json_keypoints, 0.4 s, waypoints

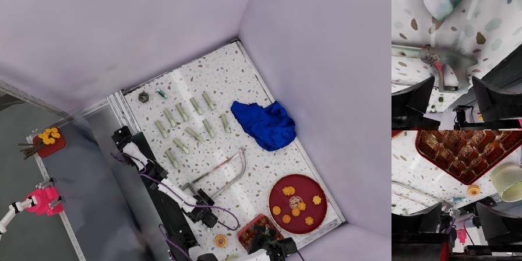R 279 -391 164, -2 1 -100, -70 -71 1, 84. L 137 -117 20, 0 1 -100, -97 -23 -1, 89. Camera 219 -13 1434, 9 13 -99, 84 -54 0
{"right": {"points": [281.2, -391.9, 283.6, 315.2, -353.8, 163.2, 242.4, -427.5, 163.9]}, "left": {"points": [136.7, -118.4, 139.5, 84.3, -129.4, 19.1, 190.3, -104.2, 19.9]}}

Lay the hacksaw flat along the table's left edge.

{"right": {"points": [281.2, -391.9, 283.6, 315.3, -353.8, 163.3, 242.4, -427.6, 164.0]}, "left": {"points": [136.6, -119.2, 120.5, 84.3, -130.8, 0.0, 190.4, -105.5, 0.9]}}
